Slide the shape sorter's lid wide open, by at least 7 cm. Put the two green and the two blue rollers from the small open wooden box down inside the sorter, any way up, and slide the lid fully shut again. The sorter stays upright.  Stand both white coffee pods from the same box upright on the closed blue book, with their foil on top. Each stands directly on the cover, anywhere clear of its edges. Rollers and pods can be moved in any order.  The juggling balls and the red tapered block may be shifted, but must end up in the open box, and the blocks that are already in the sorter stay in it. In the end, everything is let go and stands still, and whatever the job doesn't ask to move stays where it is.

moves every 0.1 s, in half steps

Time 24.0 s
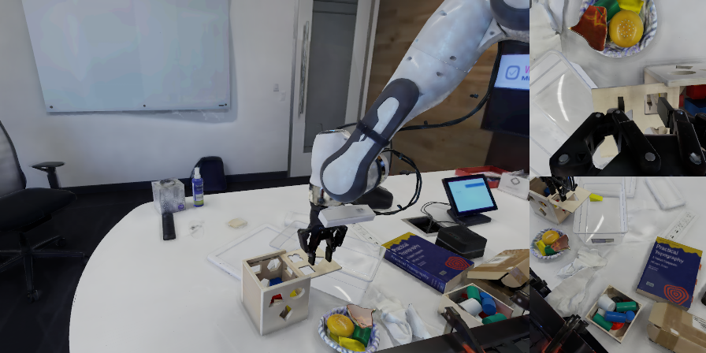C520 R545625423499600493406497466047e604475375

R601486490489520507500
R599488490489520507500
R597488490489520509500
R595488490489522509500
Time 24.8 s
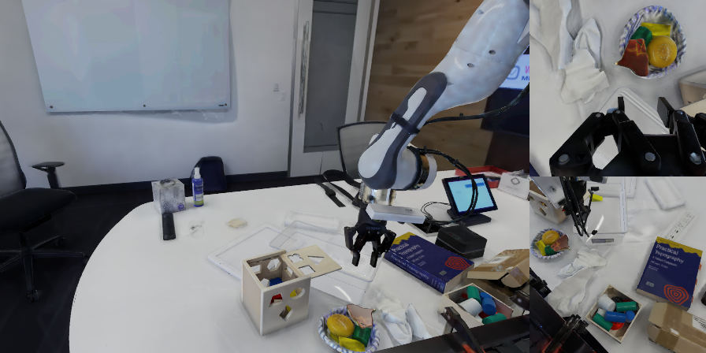C520 R574627422490597479401487490047e621470378

R595488492488522505500
R595488490488520505500
R595486490488520505500
R595488490488522505500
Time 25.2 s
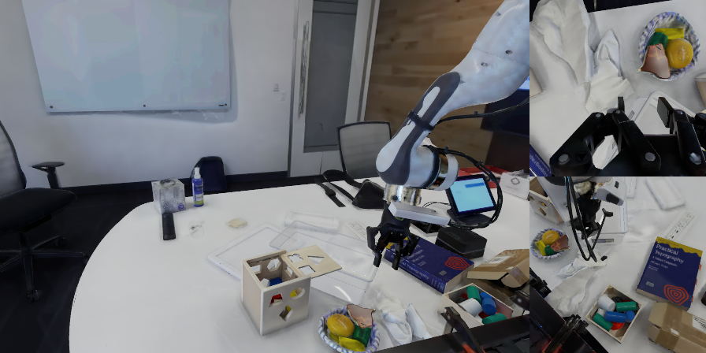C520 R589627422484595473401484502047e628469379

R595488492486522505500
R597488492486522505500
R599490494486522505500
R599490494486522505500
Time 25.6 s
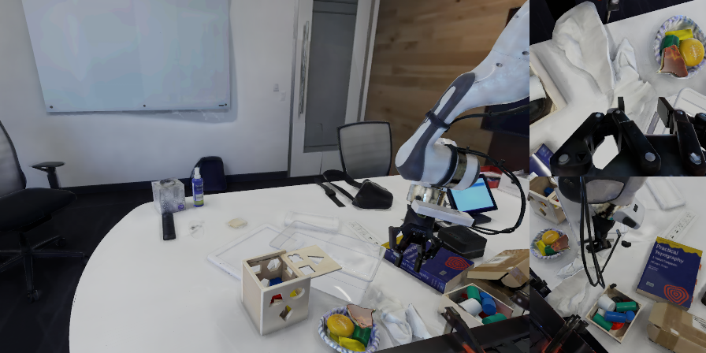C520 R603628421478592467403482515047e635469380

R599492496486522503500
R598492498488522503500
R596492500488522503500
R594494504486522505500
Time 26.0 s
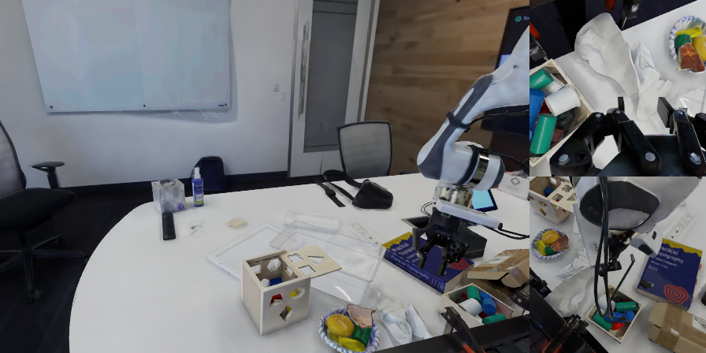C520 R618628419472589463406481527047e642469380

R596494506486522505500
R595498510486522505500
R595504510486524505500
R595512510484524505500
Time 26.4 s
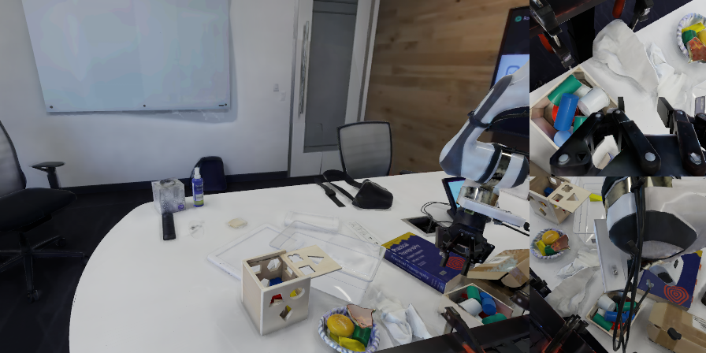C520 R633627418465585461410481539047e648470381

R595516510483522507500
R595518510486518505500
R597520510488516503500
R571518510492510501500
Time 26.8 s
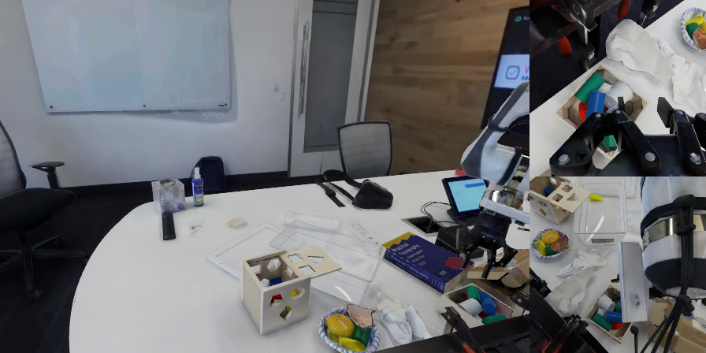C520 R646628418458581459415481549047e654474383

R567516510492508501500
R564516507492506499500
R564514507492504499500
R552512506494502498500
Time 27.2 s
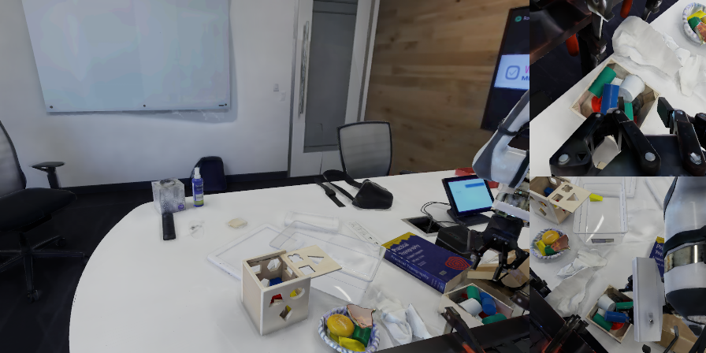C520 R653629419455580459418481554047e658476385

R550512504
R546512502494500498500
R546510502494500498500
R544510502494500498500
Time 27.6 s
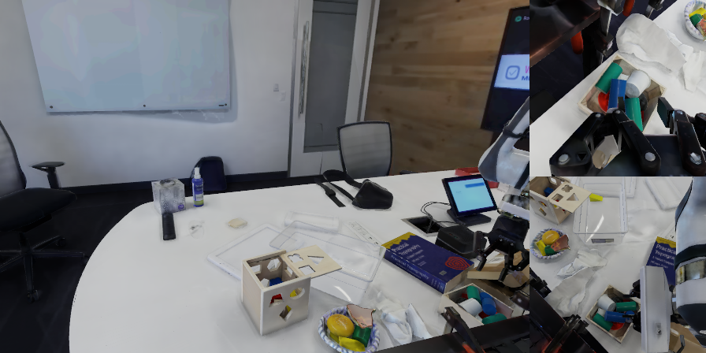C520 R657630419454579459419481555047e660478385

R542510500494500498500
R540510499494500498500
R540510499494500498500
R540510499494500496500
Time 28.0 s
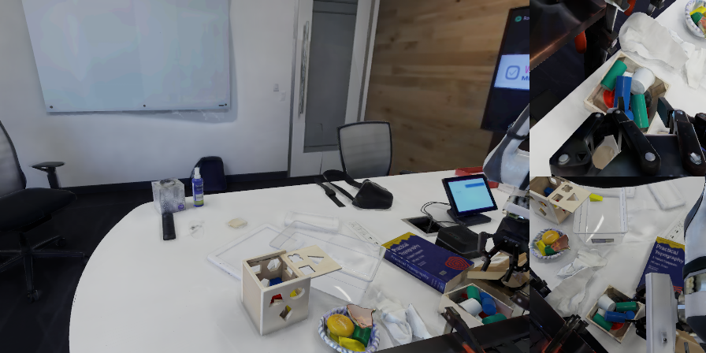C520 R660631419453578459420481557047e662479386

R534508501496498496500
R528506500
R524504500
R522504498496498496500
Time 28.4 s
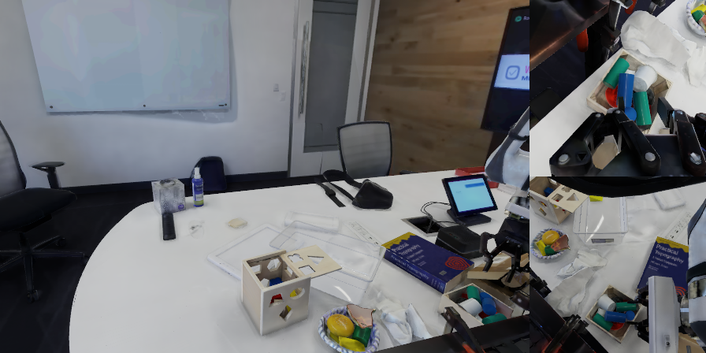C520 R662631419453578459420481557047e662480386

R522504498496498496500
R518504500
R510504501
R504502500
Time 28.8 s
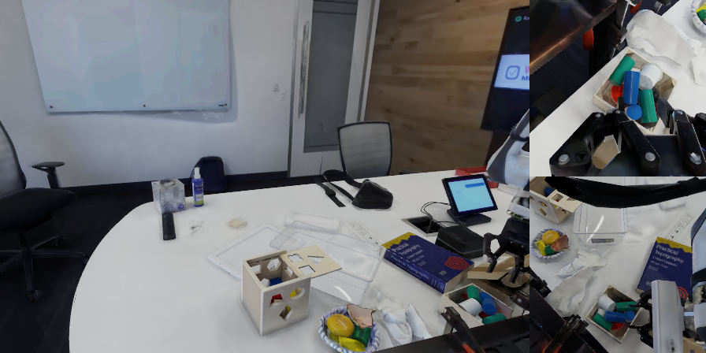C520 R665632419454578458419482556047e663481387

hold
hold
hold
hold
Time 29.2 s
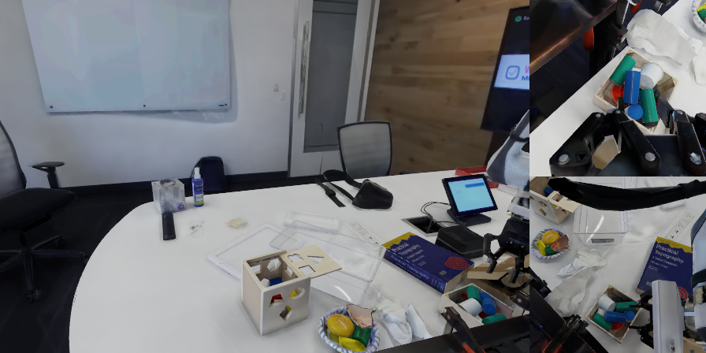C520 R665632419454578458419483556047e663481387

R487516491498496500500
R477532482498494498500
R468548473498490498500
R464560469498490498500
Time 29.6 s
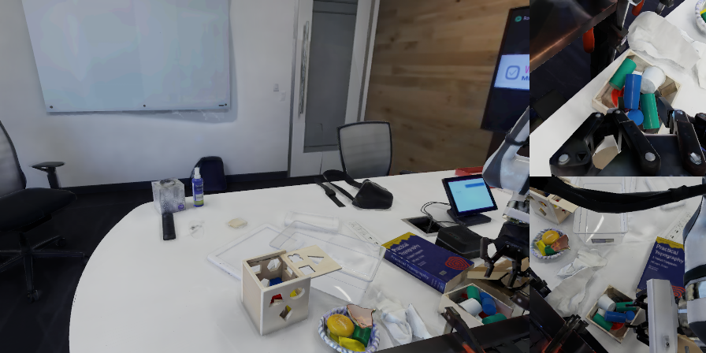C520 R662635417455577455418484555047e662483389

R468558469500492498500
R474550474502496498500
R480540478
R481532482506498499500
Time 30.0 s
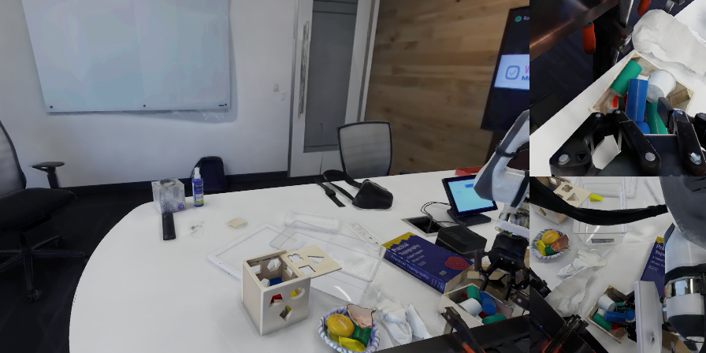C520 R659642413457577452416486553047e661487392

R485522487506500499500
R483520489506500501500
R483518489508500501500
R481520488508500501500
